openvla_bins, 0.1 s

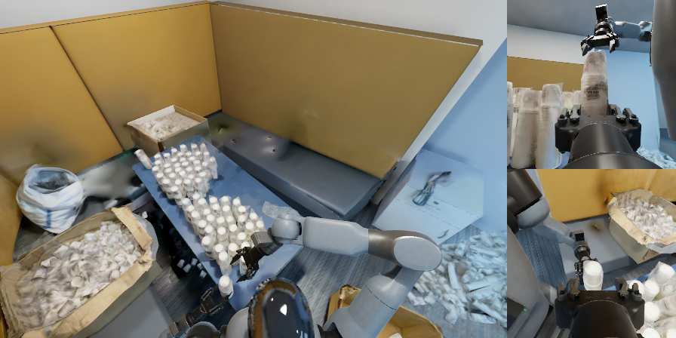R -74 404 825, -62 69 36, -39 -68 62, 69. L -114 513 912, 76 -62 21, 62 58 -54, 51. Camera 1143, 0 -68 -73

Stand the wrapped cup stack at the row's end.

122 134 130 129 128 128 162 128 128 128 128 128 128 83
